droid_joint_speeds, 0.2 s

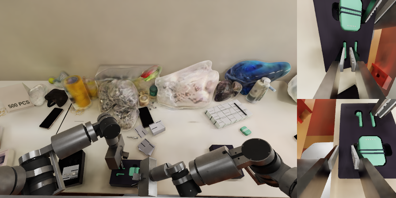R joints 147 -104 -41 65 43 -15 -147, 248 86 52, 0 62 -79, 100 -2 -1, 24. L joints -115 -102 148 -64 -36 91 33, 313 153 70, -34 -13 -93, -94 2 34, 10. Torso joints 25. Base. Camera 81 -3 829, 68 2 -74, 1 -100 -2

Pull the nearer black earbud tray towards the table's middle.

[0.00, 0.00, 0.00, 0.00, 0.00, 0.00, 0.00, 1.00, 0.02, 0.00, 0.00, 0.05, 0.01, -0.04, 0.02, 0.89, 0.000, 0.000, 0.000, 0.00]
